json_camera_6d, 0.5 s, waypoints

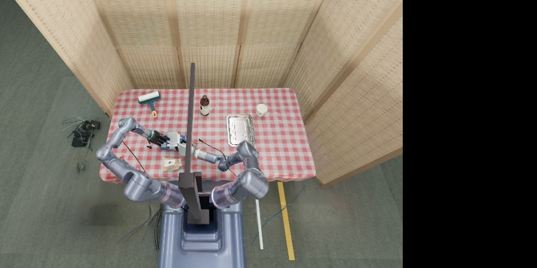R -106 71 1369, -11 -9 99, -99 -6 -12, 82, tips -22 80 132, -30 149 141, -36 76 94, -43 81 71, -59 82 62. L -193 37 1304, 100 9 3, -3 10 99, 2, tips 3 99 103, 23 108 134, 28 70 89, 39 77 69, 54 78 61. Camera 1309, -2 -45 -89
{"right": {"position": [-0.106, 0.071, 1.369], "rotation": [-0.074, 0.994, 0.084, -0.991, -0.064, -0.121], "gripper": 0.082, "thumb": [-0.022, 0.080, 0.132], "index": [-0.030, 0.149, 0.141], "middle": [-0.036, 0.076, 0.094], "ring": [-0.043, 0.081, 0.071], "little": [-0.059, 0.082, 0.062]}, "left": {"position": [-0.193, 0.037, 1.304], "rotation": [-0.084, 0.991, -0.102, -0.034, 0.099, 0.994], "gripper": 0.002, "thumb": [0.003, 0.099, 0.103], "index": [0.023, 0.108, 0.134], "middle": [0.028, 0.070, 0.089], "ring": [0.039, 0.077, 0.069], "little": [0.054, 0.078, 0.061]}}

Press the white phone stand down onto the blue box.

{"right": {"position": [-0.105, 0.074, 1.371], "rotation": [-0.065, 0.995, 0.079, -0.992, -0.056, -0.113], "gripper": 0.087, "thumb": [-0.022, 0.081, 0.131], "index": [-0.030, 0.148, 0.141], "middle": [-0.036, 0.076, 0.094], "ring": [-0.043, 0.081, 0.071], "little": [-0.059, 0.082, 0.062]}, "left": {"position": [-0.193, 0.023, 1.308], "rotation": [-0.084, 0.996, -0.019, -0.035, 0.016, 0.999], "gripper": 0.000, "thumb": [0.003, 0.098, 0.104], "index": [0.023, 0.108, 0.134], "middle": [0.028, 0.070, 0.089], "ring": [0.039, 0.077, 0.069], "little": [0.054, 0.078, 0.061]}}
